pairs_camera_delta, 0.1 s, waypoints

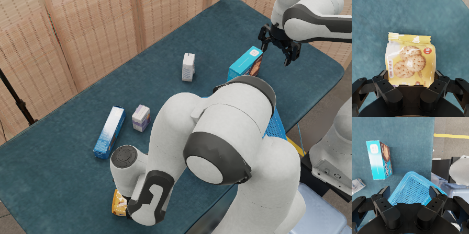R 334 -204 1190, 3 56 83, 69 59 -42, 85. L -135 285 1183, -1 56 83, -9 83 -56, 85. Camera 1174, 0 -56 -83

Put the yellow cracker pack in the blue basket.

L: position x=+0 y=-1 z=+0 rotation rx=+0.0 ry=+0.1 rz=+0.0 grip=-13
